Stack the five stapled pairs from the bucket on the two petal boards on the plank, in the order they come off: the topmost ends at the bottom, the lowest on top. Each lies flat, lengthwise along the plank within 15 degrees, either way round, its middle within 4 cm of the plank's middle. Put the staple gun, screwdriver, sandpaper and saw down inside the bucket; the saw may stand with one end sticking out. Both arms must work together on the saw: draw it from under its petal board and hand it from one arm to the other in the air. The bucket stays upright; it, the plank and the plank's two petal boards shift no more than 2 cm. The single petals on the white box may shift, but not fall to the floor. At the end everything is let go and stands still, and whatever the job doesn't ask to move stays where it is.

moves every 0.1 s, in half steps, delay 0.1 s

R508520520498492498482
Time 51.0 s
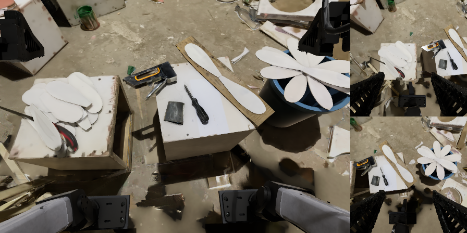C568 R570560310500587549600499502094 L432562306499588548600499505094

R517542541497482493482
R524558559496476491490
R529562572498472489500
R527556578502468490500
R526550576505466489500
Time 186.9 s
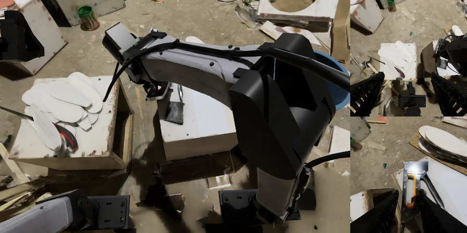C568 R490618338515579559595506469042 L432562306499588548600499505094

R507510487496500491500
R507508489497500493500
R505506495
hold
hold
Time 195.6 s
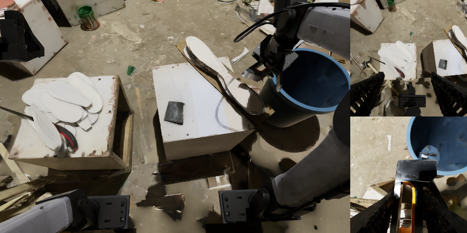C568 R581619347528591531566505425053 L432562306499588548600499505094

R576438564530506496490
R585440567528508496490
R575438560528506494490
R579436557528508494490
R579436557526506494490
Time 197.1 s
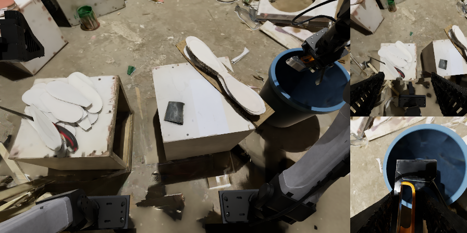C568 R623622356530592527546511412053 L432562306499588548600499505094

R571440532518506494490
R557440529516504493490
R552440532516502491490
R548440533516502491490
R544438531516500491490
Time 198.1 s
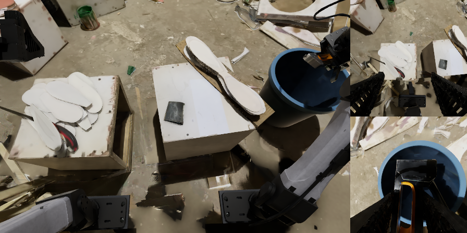C568 R638623358529593524538512408053 L432562306499588548600499505094

R531436527519500490490
R525436524517498489490
R523434526517498487490
R520434527519498488490
R520432529519498488490
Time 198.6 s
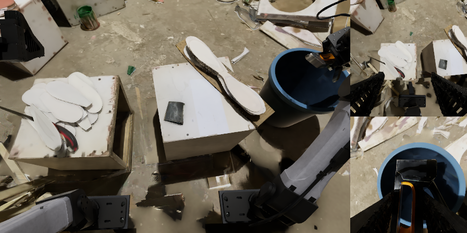C568 R640623358529593523537512408053 L432562306499588548600499505094

R520434529519498488490
R520436527517498487490
R516448520515498489490
R511460513512500492490
R508468510510500494490
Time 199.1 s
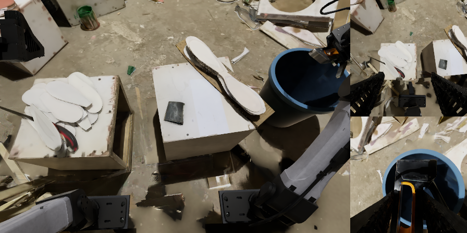C568 R641619361531591527538514409053 L432562306499588548600499505094

R508470508510500494490
R506470510507500495490
R503472507507500495490
R501474504505500497490
R501476504
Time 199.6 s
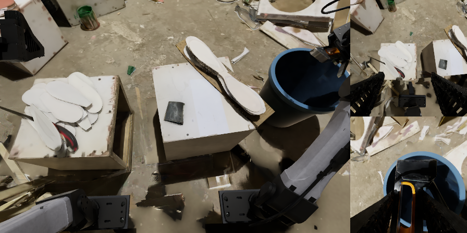C568 R642618361532590529538515409053 L432562306499588548600499505094

R500482502
R500492502
hold
hold
hold
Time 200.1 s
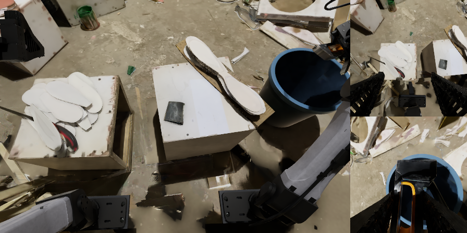C568 R643615362533589530538517409053 L432562306499588548600499505094

R500504502
R500534500
R498564500498500502490
R497594497495500503490
R495588495493500505490
R495594497493500505490
R496604499495500505490
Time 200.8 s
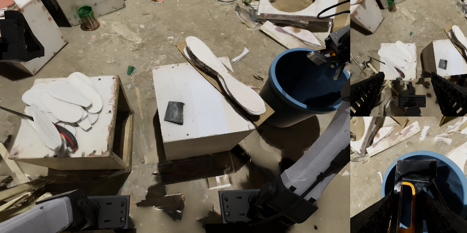C568 R643622362534589531538517409053 L432562306499588548600499505094

R495630497492500506490
R492628492488500509490
R490642490486500509490
R490660490485500511490
R487650485485500511490
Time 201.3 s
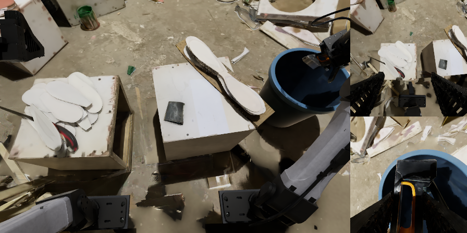C568 R644629363535588533538518410053 L432562306499588548600499505094

R484664480483500513490
R483640476483500513490
R484622480485500511490
R483634478483500511490
R483656478483500513490
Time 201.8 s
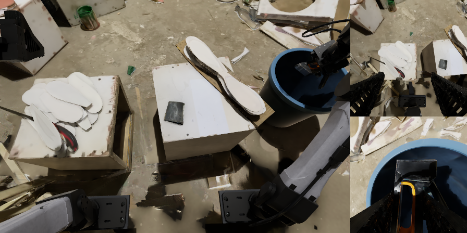C568 R644640364534589532538518409053 L432562306499588548600499505094

R481652473481500512490
R476640468480500514490
R476640468481500512490
R480622473485500511490
R480646473483500511490
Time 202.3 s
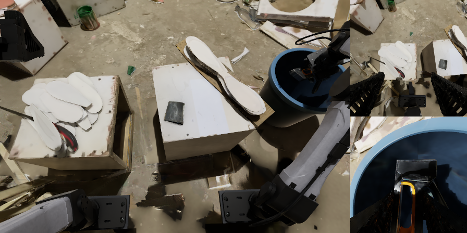C568 R644649364533589530538517409053 L432562306499588548600499505094

R476640468481500512490
R475656466480500514490
R475662466480500514490
R480638473485500511490
R481616475486500509490
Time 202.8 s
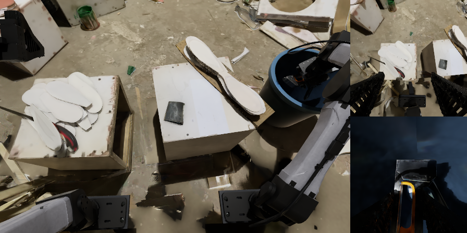C568 R644663363531591527538515409053 L432562306499588548600499505094

R483618478486500509490
R486630480488500508490
R483652478486500509490
R475644466483500511490
R470624458481500512490
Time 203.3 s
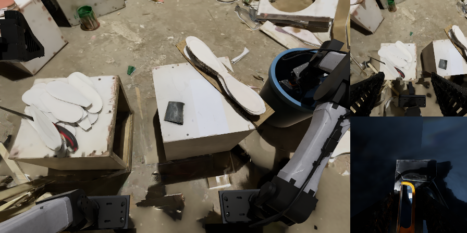C568 R645673365531591528538515409053 L432562306499588548600499505094

R472616461483500513490
R476612468486500509490
R476618468486500509490
R474626461483500511490
R474624461483500511490
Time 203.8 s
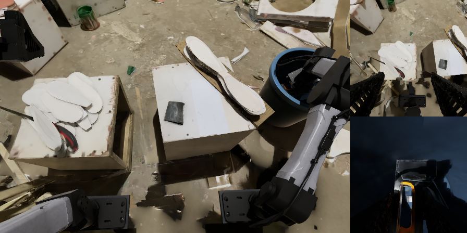C568 R645681365530592527538514409053 L432562306499588548600499505094

R475614466485500511490
R475598464486500509490
R475590466486500509490
R475590464486500509490
R475594466486500509490
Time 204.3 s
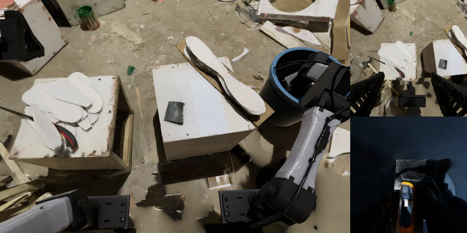C568 R645687365530592526538514408053 L432562306499588548600499505094

R472598461486500509490
R470602458485500511490
R471598456483500511490
R470592458485500511490
R469586456483500511490
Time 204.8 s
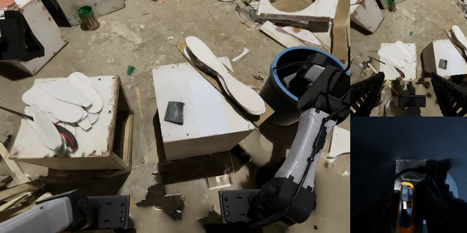C568 R646690366530592527538514409053 L432562306499588548600499505094

R469582454483500511490
R469582456483500511490
R469582456483500511490
R469578456485500511490
R472564459486500509490
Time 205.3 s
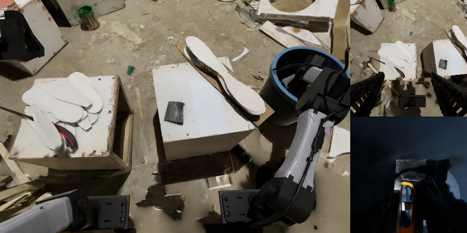C568 R645693365529592525538513408053 L432562306499588548600499505094

R478542468488500508490
R486522480493500505490
R491508488
R492506490
R494504490
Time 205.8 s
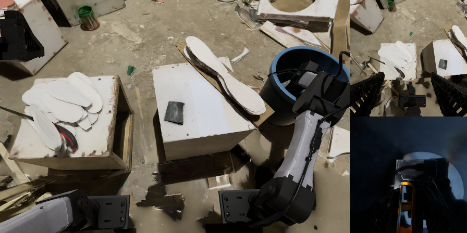C568 R643700361527594522537511408053 L432562306499588548600499505094

R495502493
R495502493
R495502493
R495502493
R495502493
R495502493
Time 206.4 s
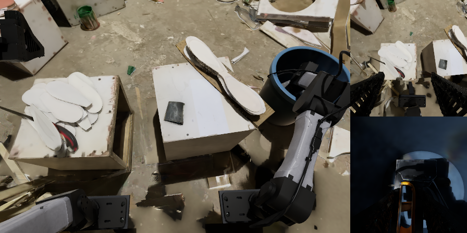C568 R643700361527594522537511408053 L432562306499588548600499505094

R495502493
R495502493
R495502493
R495502493
R497502493
R497500497
hold
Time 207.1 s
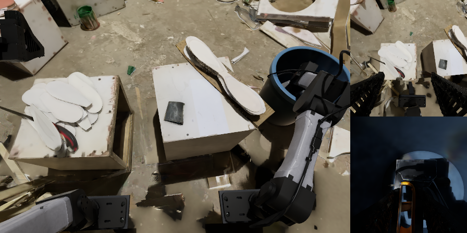C568 R642700361527594522537511408053 L432562306499588548600499505094

R498500498498500502514
R499500496498502502511
R498500498498500502510
hold
hold
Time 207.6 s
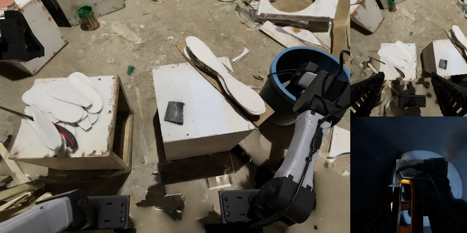C568 R642700361527594521537510408064 L432562306499588548600499505094

hold
hold
R501502504
R503502505
R503502505
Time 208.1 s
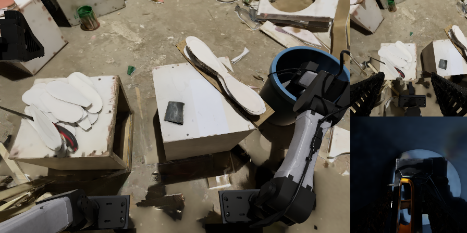C568 R642699360526595520537509408064 L432562306499588548600499505094

R502478502
R497454497
R494414492
R498376498
R505344505507502495500
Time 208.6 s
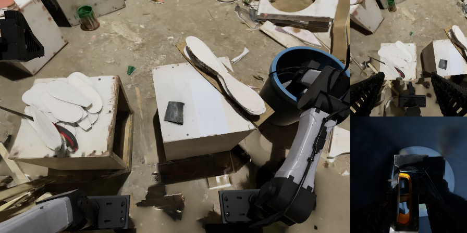C568 R640695358524596517537507408064 L432562306499588548600499505094

R505330507508502494500
R500332500505500495500
R494342488
R490352479
R486358472
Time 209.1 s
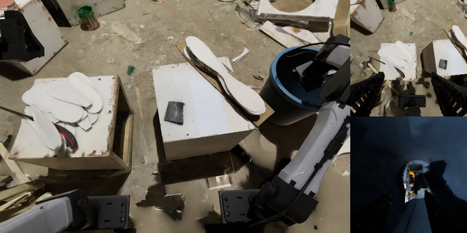C568 R641662360527594523538511408064 L432562306499588548600499505094

R486358472495502503500
R486356470493502503500
R487350477
R490340479
R479352475498496500500
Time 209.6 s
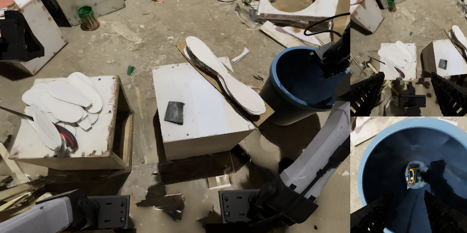C568 R640635358526594521538510408064 L432562306499588548600499505094

R464370467496490499500
R441414460494474499500
R425448460492460498500
R408478465490448498500
R402490478495442495500
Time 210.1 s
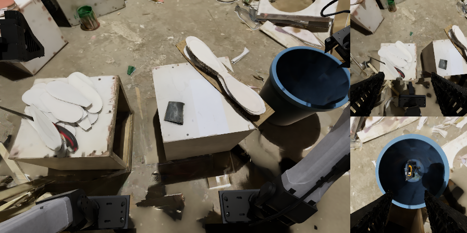C568 R632616350524595520546507412064 L432562306499588548600499505094

R431492497503454495500
R438486502508456494500
R441480505510454492500
R450482503510462492500
R438480504510456494500
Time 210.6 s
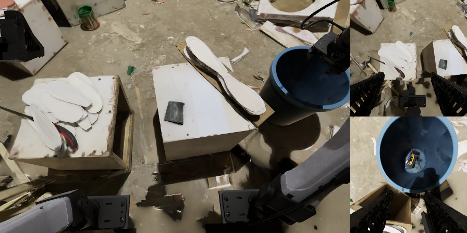C568 R617616343518596520569502427064 L432562306499588548600499505094

R432482503510452492500
R444488502510460494500
R436486500509458496500
R434486501510454494500
R445490500507462495500
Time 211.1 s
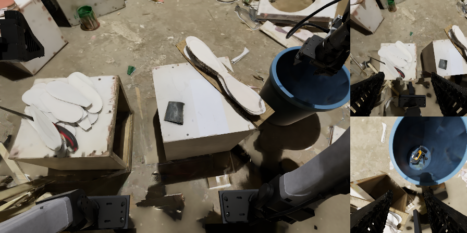C568 R605615340514596523584501446064 L432562306499588548600499505094

R435488498507456495500
R429490496507454495500
R440494493507462497500
R431492495507458497500
R428492492507454497500
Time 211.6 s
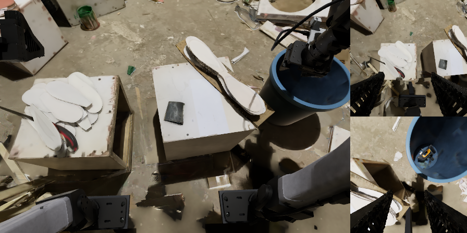C568 R593614336509597524595499468064 L432562306499588548600499505094

R440494493507462497500
R430494490506458499500
R427494488504454499500
R439498490504462499500
R429498486502458500500
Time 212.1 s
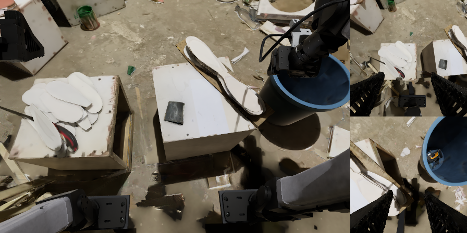C568 R581613333505597525600497492064 L432562306499588548600499505094

R425498479502456500500
R435500479500462500500
R426500473500458502500
R423500470498456502500
R435504471498464502500
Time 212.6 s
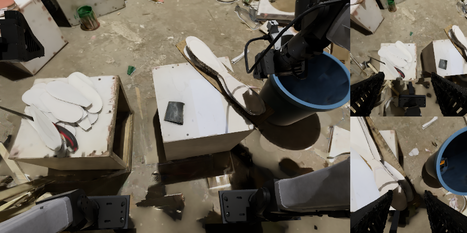C568 R570611331500597526599496515064 L432562306499588548600499505094

R427504469496460501500
R424504464494456501500
R436506467494464501500
R430504464494460501500
R427504459494456501500
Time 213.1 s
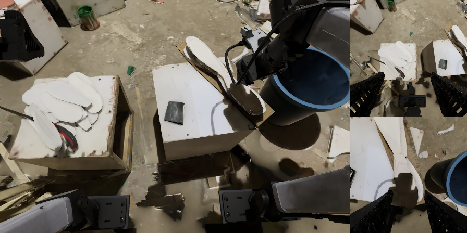C568 R556611328496597523592495539064 L432562306499588548600499505094

R439506463496464501500
R431506460494460501500
R427506459494458501500
R441506464494464501500
R433504462494460501500
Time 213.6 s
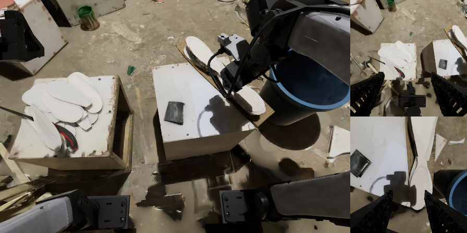C568 R544610323492598520580494560064 L432562306499588548600499505094

R429502461492458500500
R442502466494466501500
R432500466494460501500
R429498470494458501500
R441498478495466503500
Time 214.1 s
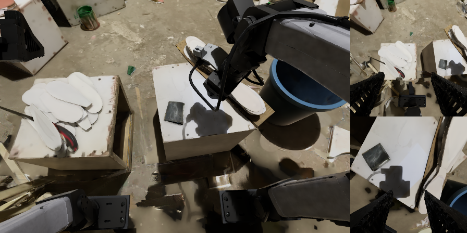C568 R532610317490598515564495577064 L432562306499588548600499505094

R430502474493460503500
R429510470490458500500
R440512474488466499500
R435512471488462499500
R443510473488464499500
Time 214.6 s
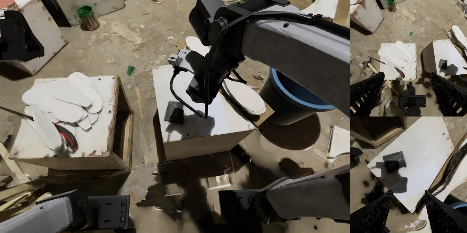C568 R519609313488599511542495591064 L432562306499588548600499505094

R443510473490464498500
R450524474490472500500
R466536478490480500500
R479542485490488500500
R480542487492490500500
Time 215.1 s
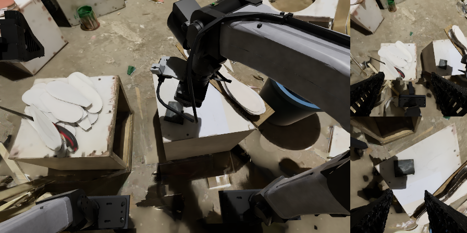C568 R511609311488599507528496596064 L432562306499588548600499505094

R480542489492490500500
R480544487494490501500
R482546490494492501500
R481546492493492503500
R483542494495494503500
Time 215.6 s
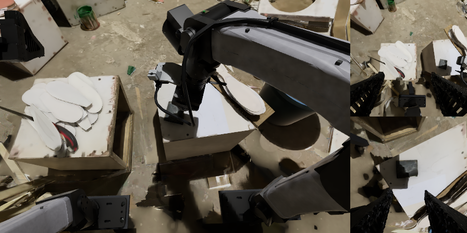C568 R510613309489599505525498597064 L432562306499588548600499505094

R485538495495494503500
R485532493495494503500
R485528495495494503500
R487528495495496503500
R487528495495496503500
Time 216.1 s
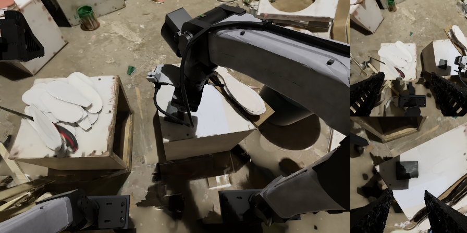C568 R509614310489599505524498597064 L432562306499588548600499505094

R491526494496496501500
R493514496
R496504499
hold
hold
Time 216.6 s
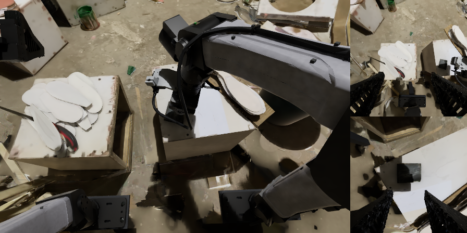C568 R508617309488599503522500598064 L432562306499588548600499505094

hold
hold
R498526502498502500527
R493546505500502500527
R492548506498502500514
